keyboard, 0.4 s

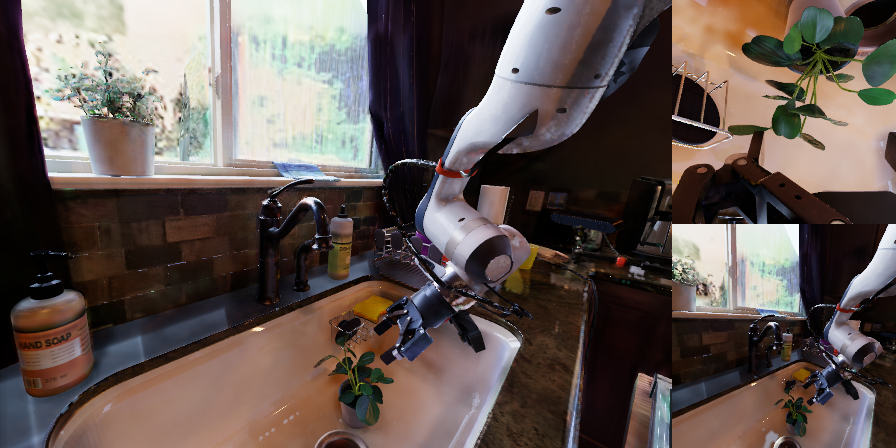R 114 361 504, -70 72 1, 0 1 -100, 88. Camera 315, 1 21 98, 100 -6 0

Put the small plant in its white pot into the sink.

> f1
